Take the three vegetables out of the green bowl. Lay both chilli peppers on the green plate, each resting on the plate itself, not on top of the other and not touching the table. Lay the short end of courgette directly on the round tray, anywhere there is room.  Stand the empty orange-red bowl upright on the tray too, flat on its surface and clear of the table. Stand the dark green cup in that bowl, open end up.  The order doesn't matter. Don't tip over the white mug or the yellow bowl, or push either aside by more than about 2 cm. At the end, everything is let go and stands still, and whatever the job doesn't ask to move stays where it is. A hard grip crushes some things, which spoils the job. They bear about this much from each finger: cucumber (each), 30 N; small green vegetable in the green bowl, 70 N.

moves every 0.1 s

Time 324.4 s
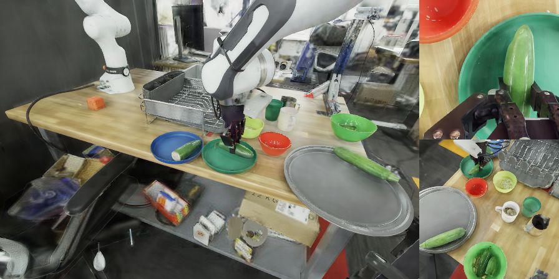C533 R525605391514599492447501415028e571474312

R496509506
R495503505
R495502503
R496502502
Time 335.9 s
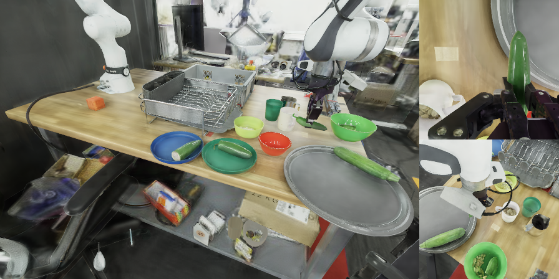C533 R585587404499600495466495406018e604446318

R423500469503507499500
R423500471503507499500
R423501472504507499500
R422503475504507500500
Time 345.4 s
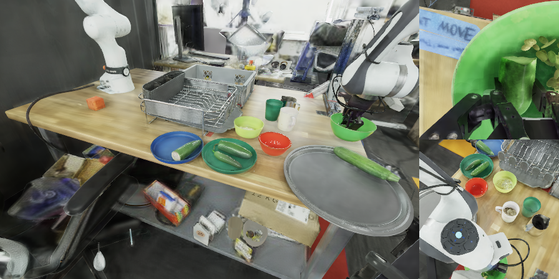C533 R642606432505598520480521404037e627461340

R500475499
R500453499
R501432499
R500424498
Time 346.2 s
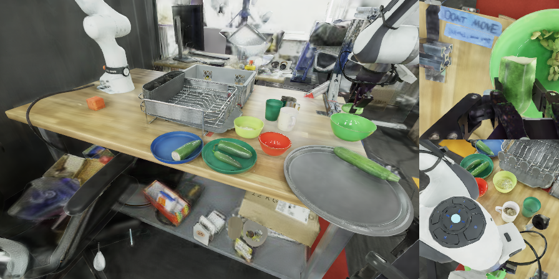C533 R643584435505598520480520404037e627450331

R499492486
R500493489
R499491491
R499490493
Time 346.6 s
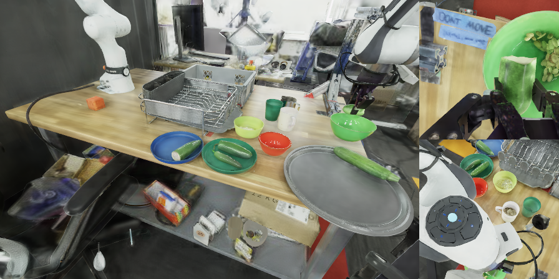C533 R643584433505598519480519404037e626449330

R499491495
R500493497
R501497499
hold
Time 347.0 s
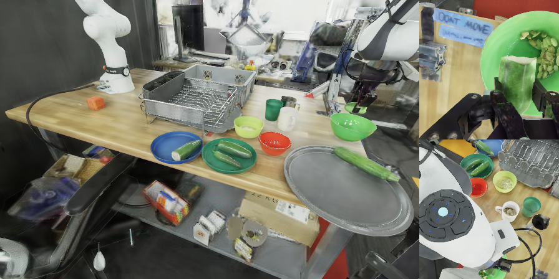C533 R642581431505598519480520404037e626447328

R501502502
R500503503
R500502504
R500502504
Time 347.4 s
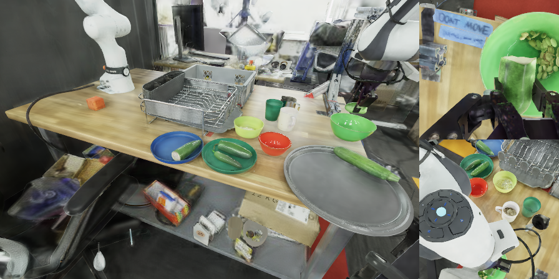C533 R642581431505598520480520404037e626446327

R500502503
R500503503
R500503503
R500503503
R490504490
R480505477499500500490
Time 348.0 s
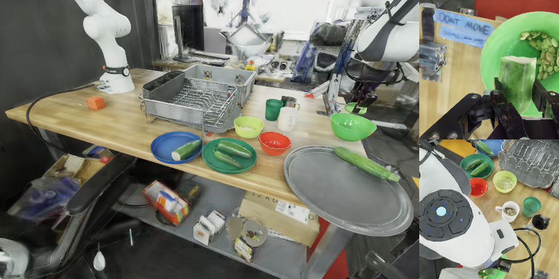C533 R642582430505598520480521404037e626446327

R464506456497500501490
R452504438496501502490
R446500425495501502490
R444495418495501502490
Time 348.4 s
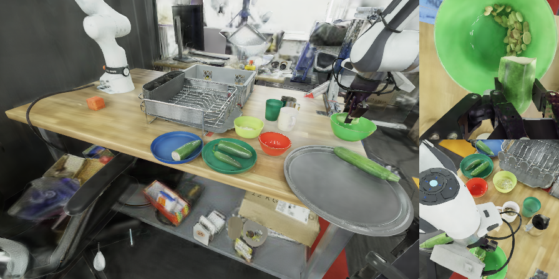C533 R628587416505599516480516403037e621444323

R445493415495500503490
R447493415496500503490
R449494415496501503490
R450494416496501503490
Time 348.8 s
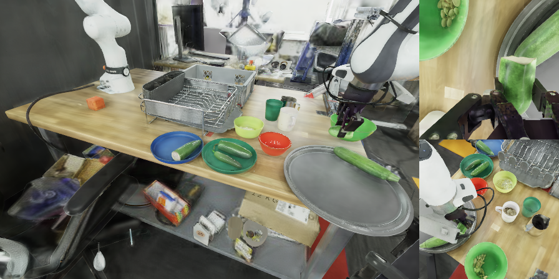C533 R610589394503599511480511403037e616437313

R449495417495501503490
R449495418495501503490
R449498420496501503490
R448500421496501503490
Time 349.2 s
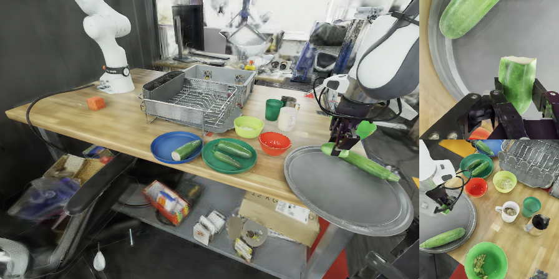C533 R593591370502600506480506402037e613434305

R455513432496501503490
R463524442495501504490
R479531465496502503490
R493537484497502502490
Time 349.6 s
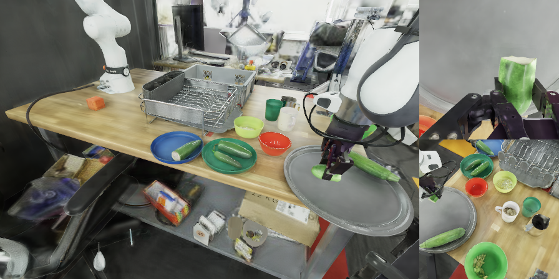C533 R580597353499600502479501402037e609434303

R503534498
R506531504
R503520507
R499512507
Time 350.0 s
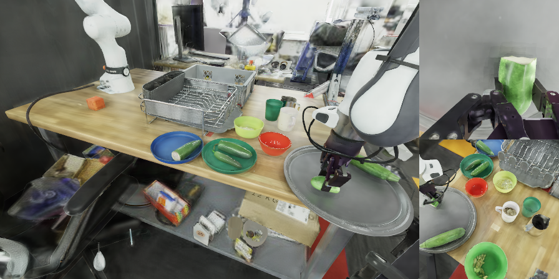C533 R582605352499600501478500402037e605439310

R497505506
R497501505
R498500504
R499500504
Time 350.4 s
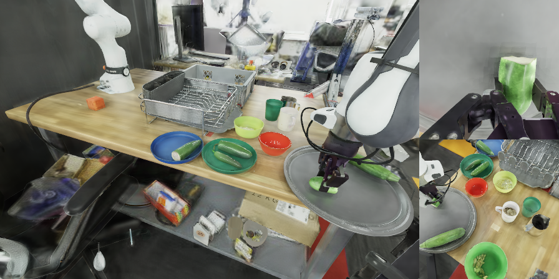C533 R581606352498600501478500402037e605440311

R500500503500499501514
R500501502500500500514
R500501500500500500514
R500501499500500500507
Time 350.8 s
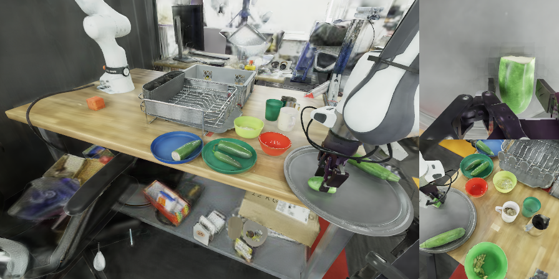C533 R581605353498600501478500402051e605440312

hold
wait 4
R500487500
R501474500
R500454505497506501500
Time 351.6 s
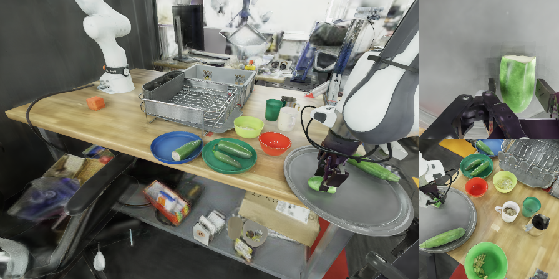C533 R581604354498600501478501402051e606439310

R499437508493512503500
R494432526489519505500
R490434544488522506500
R488451561488523506500
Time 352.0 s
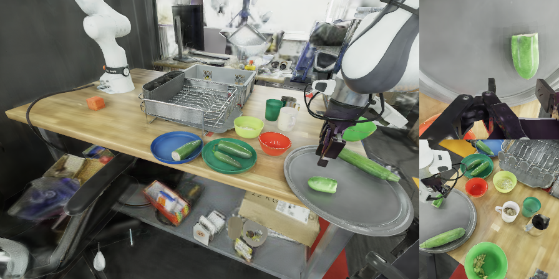C533 R579588364493600495464492407051e613433303

R487469572487523505500
R486486577487522504490
R485497580486522503490
R484504580486521502492
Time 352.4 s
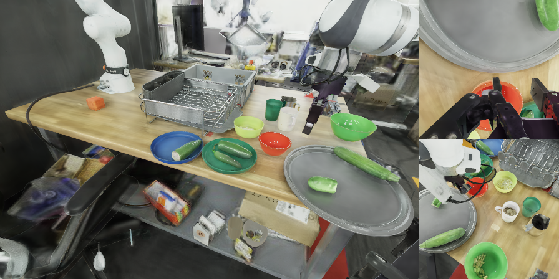C533 R576580386484598487446481418040e614436310

R483506580486520502500
R485506569488517502500
R488504558490514501500
R492504536492510500500
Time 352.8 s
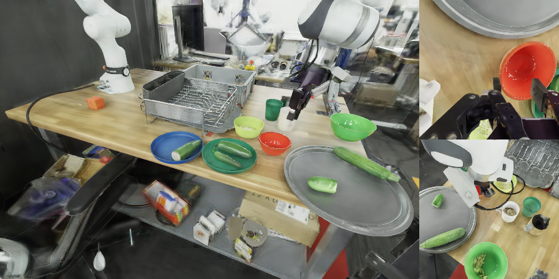C533 R572581406478596482435472429040e610446323

R495502519494506499500
R497500506495504498500
R499498500496503498500
R500497498496502498500
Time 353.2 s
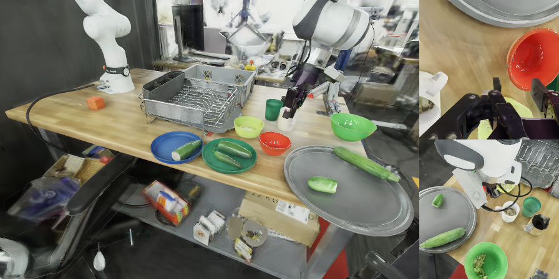C533 R570582410477595481434470431040e609450326

R501496497496502498500
R502497497497502498500
R503499499
R503501499
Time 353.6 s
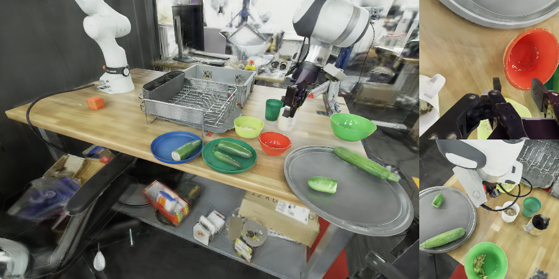C533 R570580409477595479432468434040e609450326

R502501499
R502501499
hold
hold
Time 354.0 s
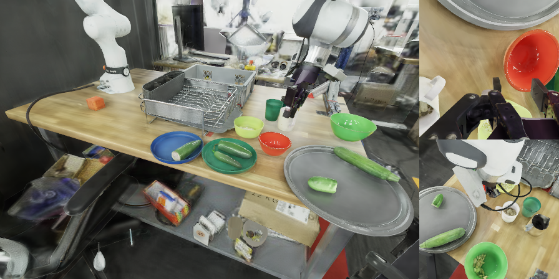C533 R570581409478595478432469434040e609450326

hold
hold
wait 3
R498514496
R496528491
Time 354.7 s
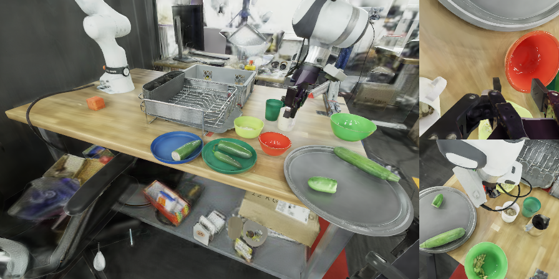C533 R571582409478595478432469434040e608451327

R493539489
R491546488
R489543490
R489538492502500502500
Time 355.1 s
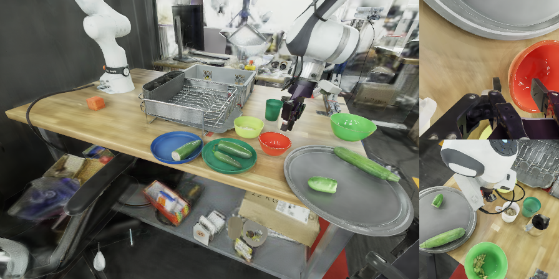C533 R570593405481595476431469434040e606455329

R490531495503500503500
R490526496503501503500
R492517499503500504500
R494510500503500504500
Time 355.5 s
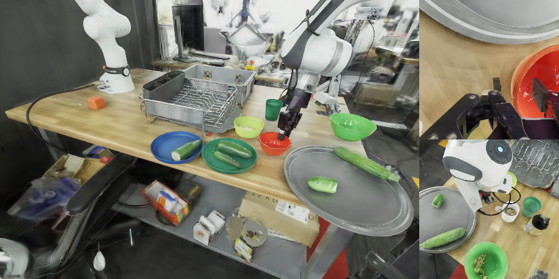C533 R568600403481595476431470434040e604459331

R495505502503500504500
R495502502503500504500
R495502502503500503460
R495502502503500503460
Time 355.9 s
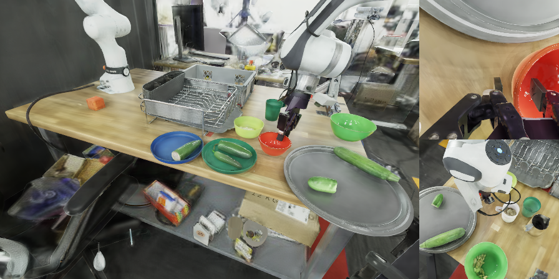C533 R567601404480595477431470434033e604459332

R497502501502500503463
R499502499501500502473
R501502498500500501483
R501501498500500500493
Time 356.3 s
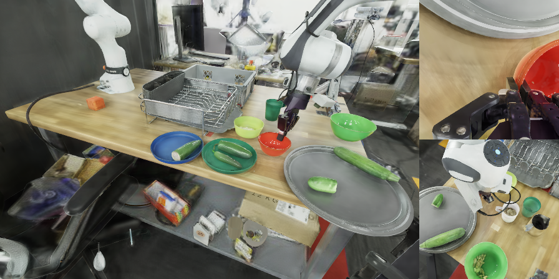C533 R567601404478595479432469433008e604459332

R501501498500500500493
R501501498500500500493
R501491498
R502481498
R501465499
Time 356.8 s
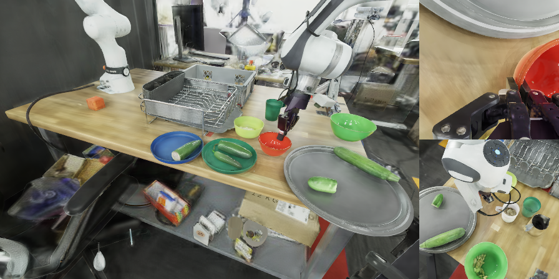C533 R566600404477595479432469433008e605458331

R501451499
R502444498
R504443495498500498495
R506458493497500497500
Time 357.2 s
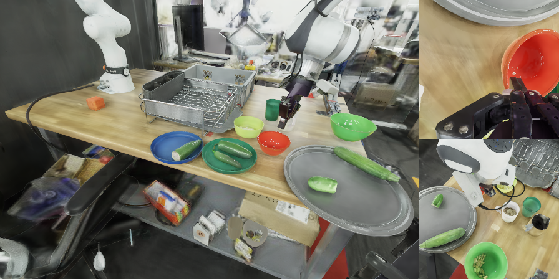C533 R565588406475595481433469432000e607453328

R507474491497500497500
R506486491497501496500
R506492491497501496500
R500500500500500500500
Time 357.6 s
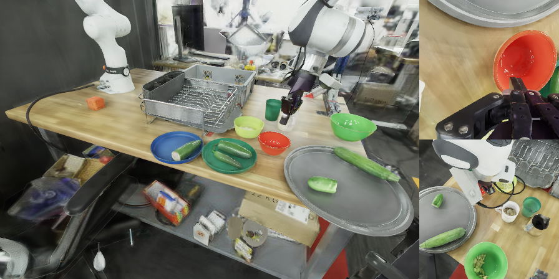C533 R566585405475595481433469432001e608450326

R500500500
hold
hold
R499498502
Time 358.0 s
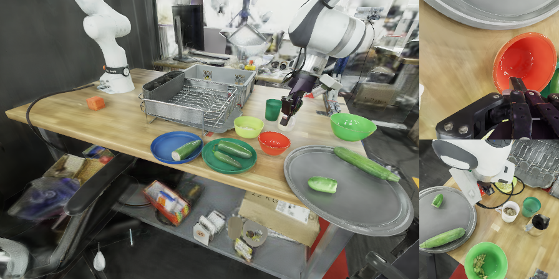C533 R566586405475595480433468432001e608450326

R499498503
R499498503
R499498502
R499498502
R499498501
R499498501
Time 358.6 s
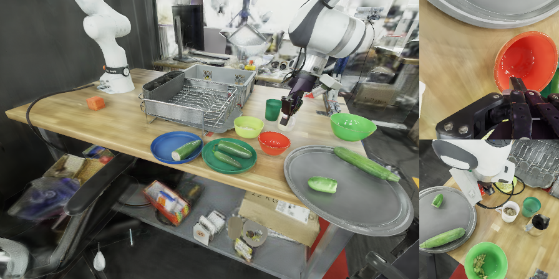C533 R566586405475595481433469432001e608450326

R503507504499500499540
R507517506498501497540
R507527506498501497537
R505536505497501497528
